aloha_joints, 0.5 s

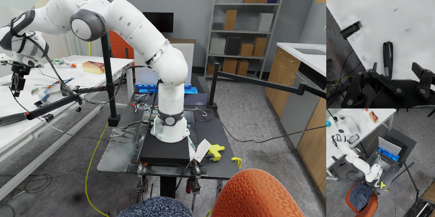R joints -87 46 -22 -78 52 129 93, 796 -106 157, 36 32 -88, 70 -71 3, 88. Camera 2 737 563, 4 -87 -48, -100 -5 1
[-1.510, 0.799, -0.391, -1.370, 0.912, 2.252, 1.620, 1.00]

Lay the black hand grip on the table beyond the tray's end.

done
